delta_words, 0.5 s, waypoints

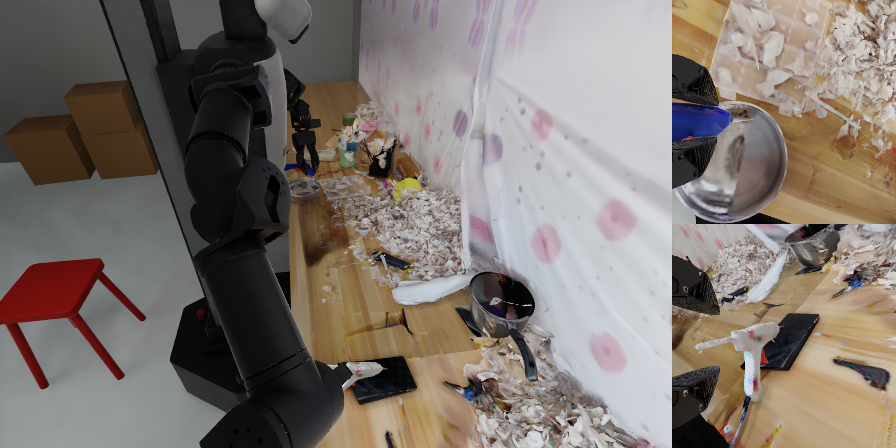R -4 603 312, 36 64 67, -68 68 -28, 53. L -106 671 1219, 15 94 -31, -86 -3 -51, 31. Camera 742, 0 61 79, 100 0 0

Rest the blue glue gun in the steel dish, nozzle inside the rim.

R right 0 tipaway 0 open 1 L left 26 down 26 near 48 tipaway 2 cw 11 tipleft 4 close 31
